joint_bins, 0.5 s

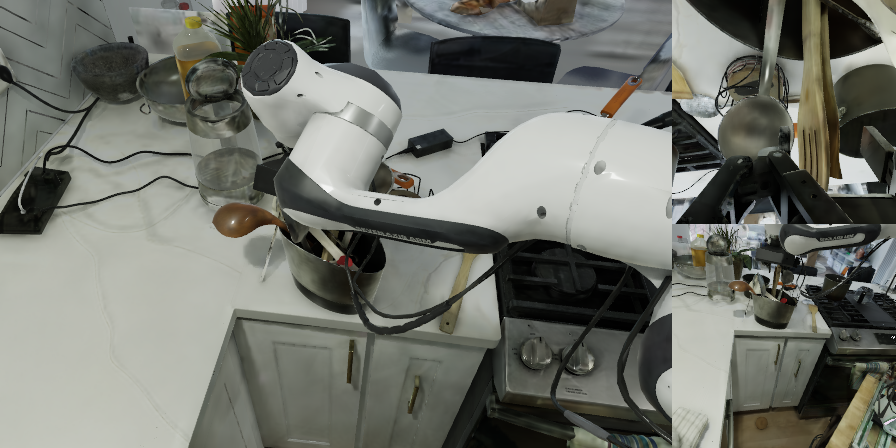R joints -11 19 28 -84 -42 108 83, 714 30 239, 28 -46 -84, 84 54 -2, 51. Camera 177 388 791, 57 -38 -73, -55 -84 0

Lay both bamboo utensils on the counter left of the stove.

128 129 127 127 127 130 128 158
